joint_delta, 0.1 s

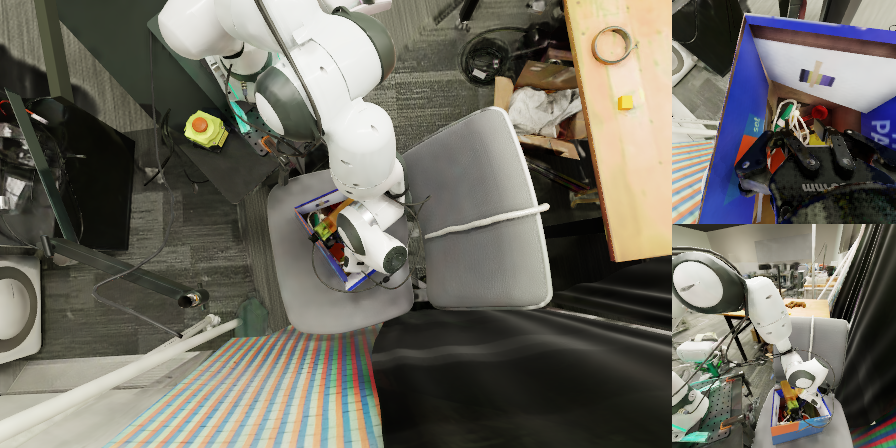R joints 6 50 -12 -115 0 133 -5, 411 -89 -245, -52 -12 -84, -3 99 -12, 48. Camera 508 -150 942, -7 6 -100, 65 76 0

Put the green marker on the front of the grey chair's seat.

R484508511508509502480499
